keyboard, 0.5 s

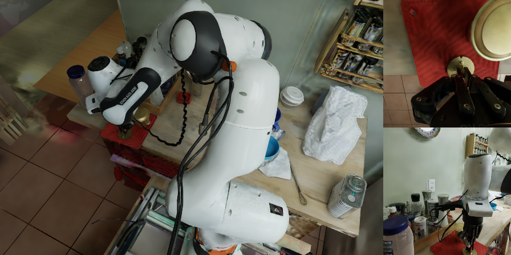R -273 845 595, 0 100 0, 90 0 -44, 10. Camera 878, 0 81 58, 100 0 0

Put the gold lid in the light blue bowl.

> d15 r50 s13 x10
